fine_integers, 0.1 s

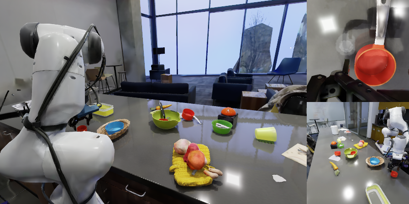R 220 599 50, -2 21 -98, -99 -11 0, 84. Camera -37 -377 504, 65 69 -33, 71 -70 -6
21991,59943,4959,-22266,19985,2369,8373

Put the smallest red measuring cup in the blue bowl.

22322,61328,3434,-22196,19970,2511,8400
